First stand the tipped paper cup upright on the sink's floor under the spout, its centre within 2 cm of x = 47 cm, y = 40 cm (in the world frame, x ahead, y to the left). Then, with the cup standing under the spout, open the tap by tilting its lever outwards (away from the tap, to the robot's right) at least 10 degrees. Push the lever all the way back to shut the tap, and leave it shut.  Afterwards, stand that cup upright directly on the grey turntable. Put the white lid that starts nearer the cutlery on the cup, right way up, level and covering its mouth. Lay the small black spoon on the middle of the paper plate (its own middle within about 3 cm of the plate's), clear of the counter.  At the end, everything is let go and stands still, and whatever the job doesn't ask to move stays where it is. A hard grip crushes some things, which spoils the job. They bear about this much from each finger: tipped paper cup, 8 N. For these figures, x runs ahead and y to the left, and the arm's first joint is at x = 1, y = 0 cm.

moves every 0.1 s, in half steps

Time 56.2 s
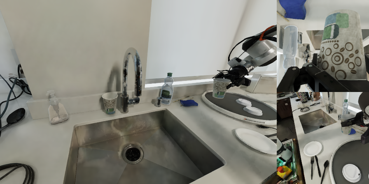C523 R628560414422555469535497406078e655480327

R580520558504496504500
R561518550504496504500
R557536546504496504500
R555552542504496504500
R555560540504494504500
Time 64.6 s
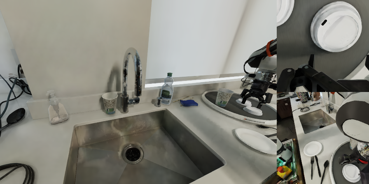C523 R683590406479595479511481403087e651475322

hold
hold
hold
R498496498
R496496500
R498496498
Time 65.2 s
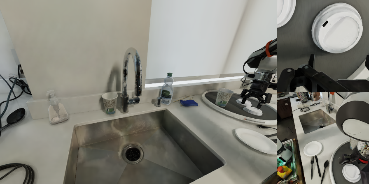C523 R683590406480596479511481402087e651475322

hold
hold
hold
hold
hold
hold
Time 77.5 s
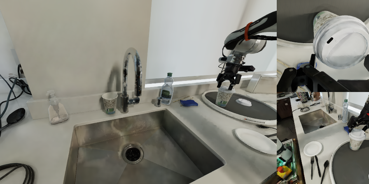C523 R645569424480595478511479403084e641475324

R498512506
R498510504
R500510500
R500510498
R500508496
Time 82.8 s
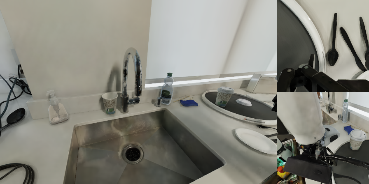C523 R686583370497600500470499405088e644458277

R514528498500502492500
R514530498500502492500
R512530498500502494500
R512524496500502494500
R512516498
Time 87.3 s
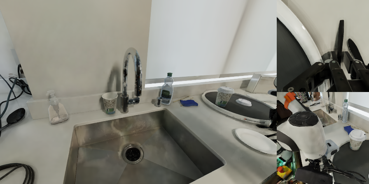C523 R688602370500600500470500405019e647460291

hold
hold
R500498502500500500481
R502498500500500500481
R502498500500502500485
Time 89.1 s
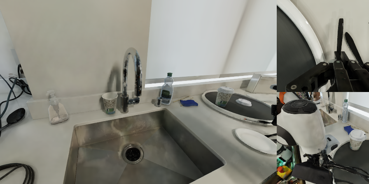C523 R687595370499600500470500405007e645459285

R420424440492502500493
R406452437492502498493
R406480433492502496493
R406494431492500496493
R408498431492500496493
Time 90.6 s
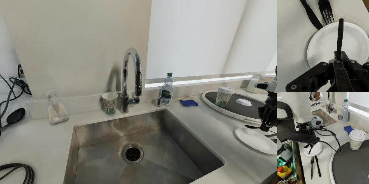C523 R646588350496599490472489405007e639459256

R479516481
R486516484
R488518486
R490518486
R490520488
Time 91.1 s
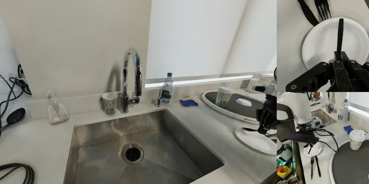C523 R644591349496599490472490405007e639459256

R490520488
R492516490
R494512492
R498510494
R498508494
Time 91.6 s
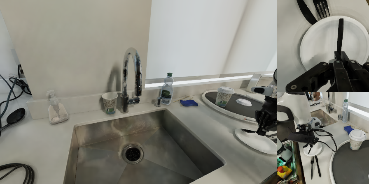C523 R643592348496600491471490405007e639459256

R500508494
R502504496
R504502498
R506500500
R506500500
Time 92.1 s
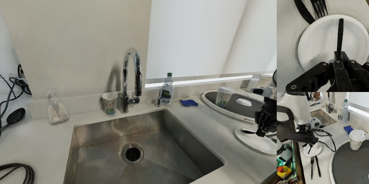C523 R642593348497600491470491405007e638459256

R506500500
R504500500
hold
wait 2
R500506500
R500512498
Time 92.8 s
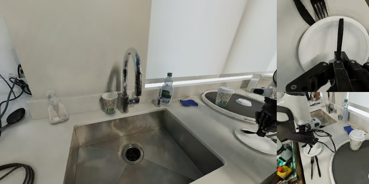C523 R643593348497600491469491405007e638459256

R500512498
R500516498
R500518500
R500514500
R500516500
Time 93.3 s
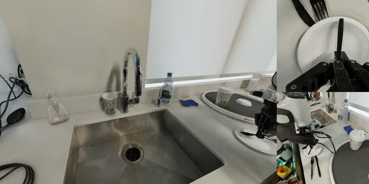C523 R643596347497600491469491405007e638459259

R500518500
R498514500
R498510500
R498506500
hold
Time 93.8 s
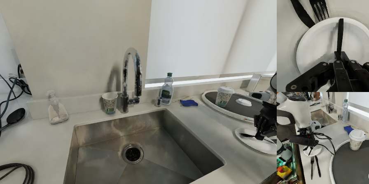C523 R643598347497600491469491405007e638459261

hold
hold
hold
R498500500498498500519
R498500500498498500519
R498500500498498500518
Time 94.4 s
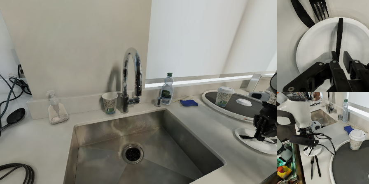C523 R643598347497600491469491405017e638459261

R498498502498500500509
R500498502
hold
hold
hold
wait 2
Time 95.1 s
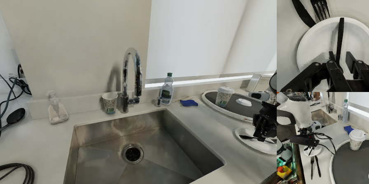C523 R643598348497600491470490405026e638458262

hold
R498480500
R498462502
R493438522502500500540
R485418540504500500540
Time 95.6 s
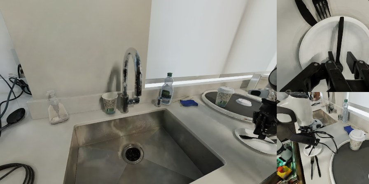C523 R643596348497599489470488405029e638459261

R476398563504500500540
R466386575504502500540
R464388581502502500540
R464394581500502500530
R472414567500504500521
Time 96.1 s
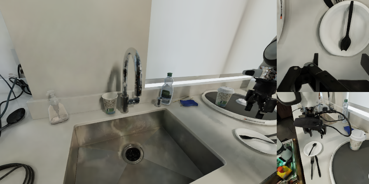C523 R638574363497600491472491405080e638459259

R478436555498504500512
R487466534
R493486518
R496498508
R498502504
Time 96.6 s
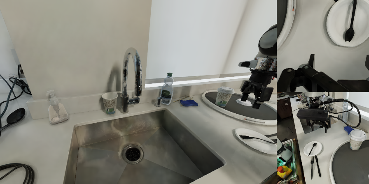C523 R636568368497599490472490405087e638458263

hold
hold
hold
hold
hold
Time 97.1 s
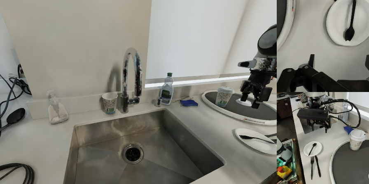C523 R635568369497599490470490405087e638458263

hold
hold
hold
hold
hold
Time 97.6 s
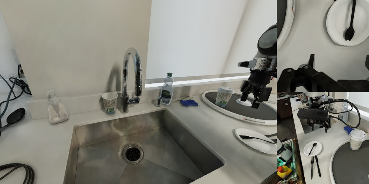C523 R635568369497599490470490405087e638458263

hold
hold
hold
hold
hold
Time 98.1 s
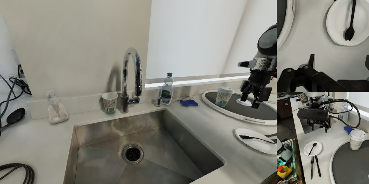C523 R635568369497599490470490405087e638458263

hold
hold
hold
hold
hold
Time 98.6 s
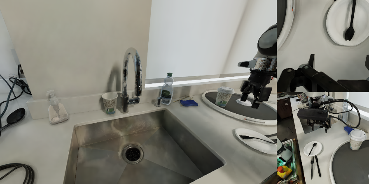C523 R635568369497599490470490405087e638458263

done
